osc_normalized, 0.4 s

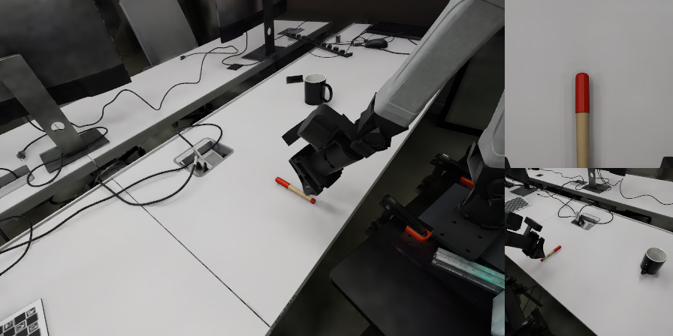R 279 144 47, 63 8 -77, 14 -99 0, 37. Camera -26 458 527, 66 -34 -67, -57 -81 -14

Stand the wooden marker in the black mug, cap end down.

[0.016, 0.014, -0.053, 0.002, -0.006, 0.008, -0.02]
